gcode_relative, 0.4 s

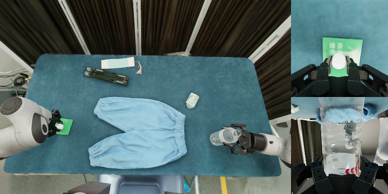R 391 -371 135, 8 100 0, -100 8 1, 59. L 355 440 33, -2 1 -100, 100 2 -2, 27. Camera 252 -17 865, 36 3 -93, 12 -99 1

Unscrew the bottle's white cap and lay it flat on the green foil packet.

T1 G91 G1 X0.2 Y0.1 Z-2.0 A0.0 B-0.2 C-0.1 S84.8
T2 G91 G1 X-0.1 Y-0.2 Z-1.6 A-0.1 B0.1 C0.2 S50.6
